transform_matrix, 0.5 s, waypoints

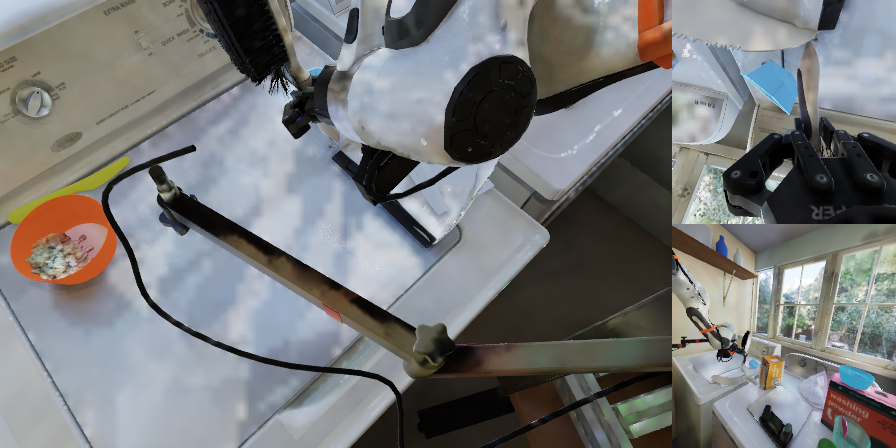R 483 -472 105, 20 -75 -63, 88 41 -22, 23. Camera 566 -62 533, -13 -44 -89, -96 28 0
matrix: -0.423 0.884 0.197 0.483 0.514 0.413 -0.751 -0.472 -0.746 -0.216 -0.630 0.105; gripper: 0.023

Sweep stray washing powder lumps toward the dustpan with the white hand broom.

matrix: -0.423 0.886 0.191 0.482 0.512 0.407 -0.756 -0.475 -0.748 -0.222 -0.626 0.104; gripper: 0.000
